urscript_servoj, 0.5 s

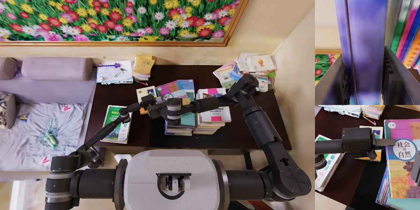R joints -10 100 17 -104 41 105 78, 409 51 471, 63 25 -74, 34 -94 -3, 80. L joints -101 -81 136 -77 52 -30 26, 553 25 267, 36 -93 3, 1 -3 -100, 19. Camera -7 40 1342, 43 1 -91, 1 -100 -1
servoj([-0.1667, 1.7399, 0.3049, -1.8194, 0.7131, 1.8291, 1.3621]) # right
rq_move(0) # right
servoj([-1.7640, -1.4189, 2.3754, -1.3459, 0.9149, -0.5165, 0.4489]) # left
rq_move(195) # left

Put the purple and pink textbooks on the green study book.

servoj([-0.1445, 1.7390, 0.2907, -1.8108, 0.7364, 1.8170, 1.3844]) # right
servoj([-1.7499, -1.1761, 2.2870, -1.3932, 0.8334, -0.7654, 0.4108]) # left
rq_move(255) # left
